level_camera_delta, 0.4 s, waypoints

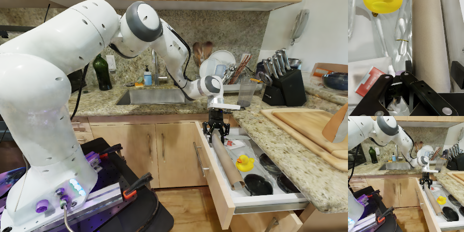R 211 431 549, -5 74 -67, -99 -12 -7, 59. Camera 346, 0 46 89, 100 0 0

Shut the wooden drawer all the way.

R488415508502509495501
